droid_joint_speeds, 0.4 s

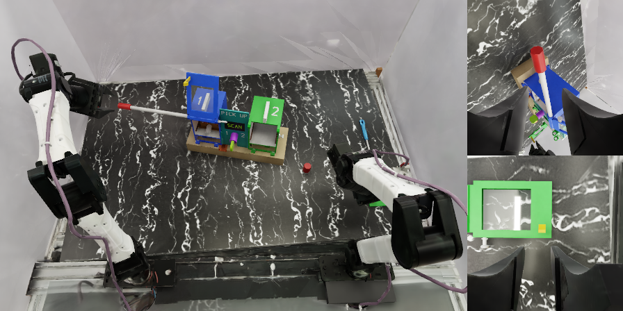R joints 9 77 40 -58 50 103, 197 -381 78, 7 -77 -64, -100 -2 -8, 32. L joints 22 105 107 -59 22 -55, 437 386 255, 61 -15 -78, 73 -28 62, 37. Camera -184 18 967, 51 1 -86, -2 -100 -3

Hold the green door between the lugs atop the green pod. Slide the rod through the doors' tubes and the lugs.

[0.00, 0.00, 0.00, 0.00, 0.00, 0.00, 0.65, -0.02, 0.08, 0.10, 0.00, -0.01, -0.15, 0.58]
